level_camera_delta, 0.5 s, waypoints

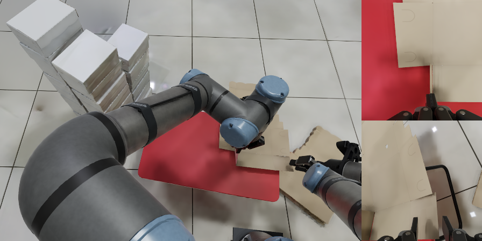R 421 838 234, -49 79 37, 73 60 -32, 35. L 213 798 277, -5 99 -15, 99 3 -12, 2. Camera 886, 2 90 43, 100 -2 0

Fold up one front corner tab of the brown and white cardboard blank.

R474494503499501500475 L500499500500500500519
